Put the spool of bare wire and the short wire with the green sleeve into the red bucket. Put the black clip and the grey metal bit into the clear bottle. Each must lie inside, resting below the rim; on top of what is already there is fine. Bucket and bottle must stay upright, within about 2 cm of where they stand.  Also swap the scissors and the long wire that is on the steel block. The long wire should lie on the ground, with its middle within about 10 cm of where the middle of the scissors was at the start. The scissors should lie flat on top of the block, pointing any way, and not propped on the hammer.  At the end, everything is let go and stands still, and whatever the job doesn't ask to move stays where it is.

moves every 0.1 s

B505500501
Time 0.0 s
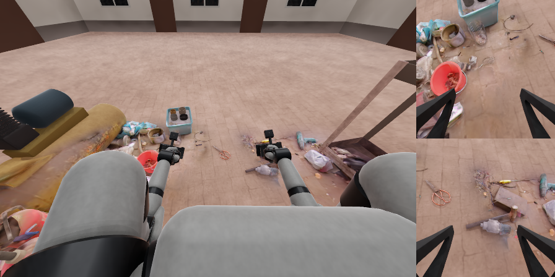C546 R592656380516565574598479497089e577605264 L451660381489567573597522494089e457605265

B510501500
B515501500
B518501500
B519501500
B519502500
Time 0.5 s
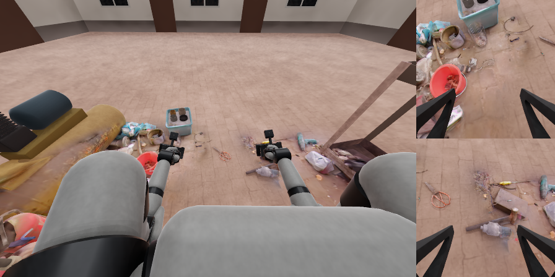C546 R588655385516565574598479498089e575604268 L447659385488567573597522495089e455603269

B519502500
B519502500
B519502500
B520502500
B520502500
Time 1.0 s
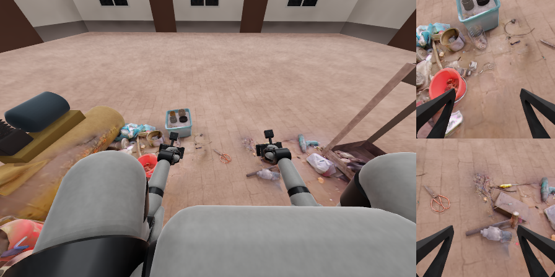C546 R590657384516565574598479497089e575606267 L449661385489567573597522494089e455606268

B520503500
B520503500
B519503500
B519502500
B519502500
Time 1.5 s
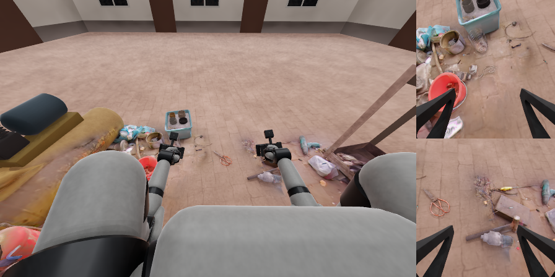C545 R587655383515565574598479498089e573603266 L446659383488567573597522495089e453603267

B519502500
B519502500
B519502500
B519503500
B520503500
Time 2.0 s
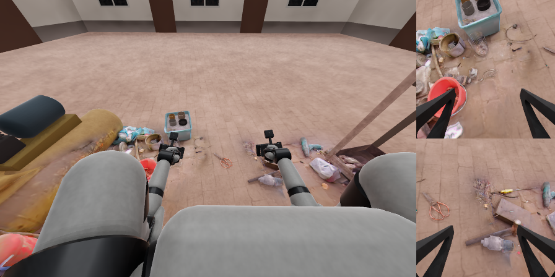C546 R588656383515565574598479498089e575605266 L447660382488567573597522495089e455605266

B520503500
B520502500
B520502500
B519502500
B519502500
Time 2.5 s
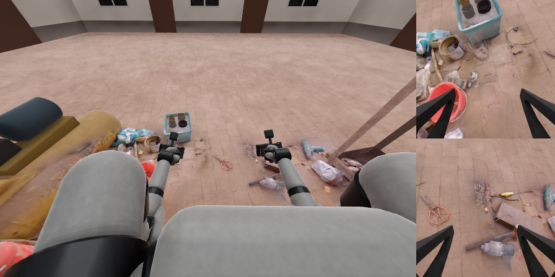C546 R587656384515565574598479498089e574605267 L446660383488567573597522495089e454605267

B519502500
B519502500
B519503500
B519503500
B520503500
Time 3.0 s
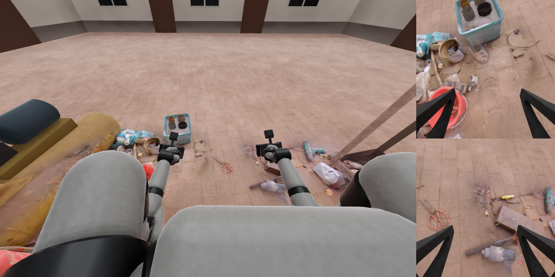C546 R590657382516565574598479497089e576606265 L449661383489567573597522494089e456606266

B520502500
B520502500
B520502500
B519502500
B519503500
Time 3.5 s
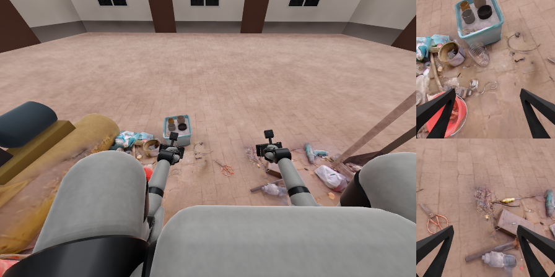C545 R589654383516565574598479497089e574602266 L448658384489567573597522494089e454602267

B519503500
B519503500
B519502500
B520502500
B520502500
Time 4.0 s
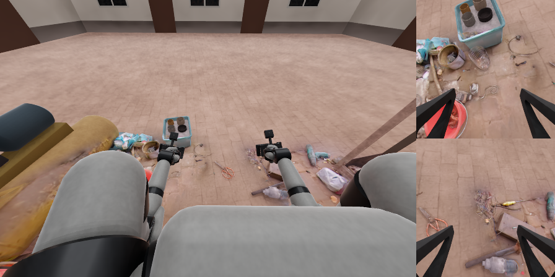C544 R587652388515565574598479498089e574601270 L446656386488567573597522495089e454600270

B520502500
B519502500
B519503500
B519503500
B519503500
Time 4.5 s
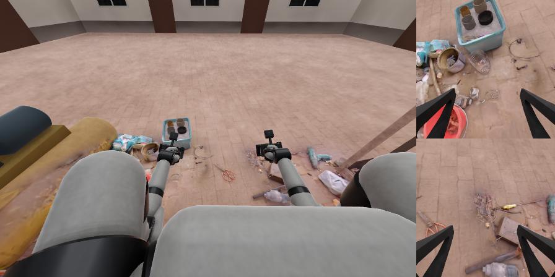C545 R588654385515565574598479499089e575602268 L447658383488567573597522496089e455602267

B520502500
B520502500
B520502500
B519502500
B519502500
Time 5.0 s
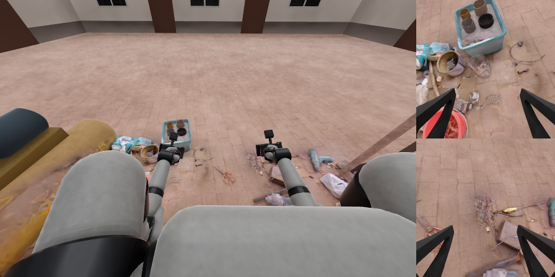C546 R586658381515565574598479498089e573606264 L445662380488567573597522495089e453606264

B519502500
B519503500
B519503500
B519503500
B520502500
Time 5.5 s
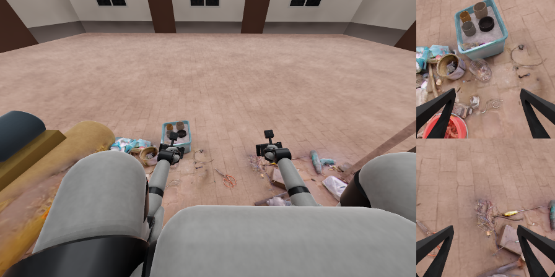C545 R586655385514565574598479500089e575604268 L445659382487567573597522497089e455603266

B520502500
B520502500
B520502500
B519503500
B519503500
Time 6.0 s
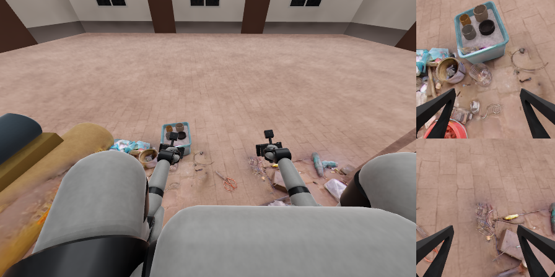C546 R590658387515565574598479498089e577606269 L449662385488567573597522496089e458606269

B519503500
B519502500
B519502500
B519502500
B519502500
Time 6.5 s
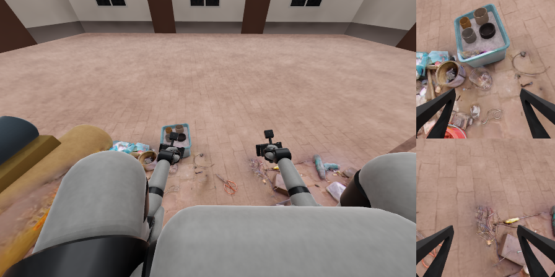C545 R594658387514565574598479499089e582607269 L453662383487567573597522497089e463607267

B520502500
B520502500
B520503500
B519503500
B519503500
